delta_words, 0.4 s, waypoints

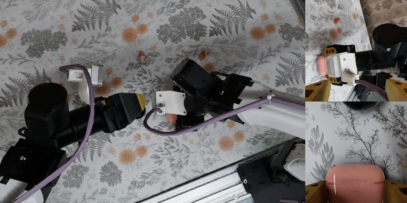R 70 744 125, -38 93 -1, -3 0 100, 60. L -35 578 117, 79 42 44, 50 -86 -9, 60. Camera 762, 1 98 20, 100 -1 0

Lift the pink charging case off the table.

R left 17 up 64 away 8 tipaway 2 ccw 2 tipleft 16 close 5 L right 0 close 1
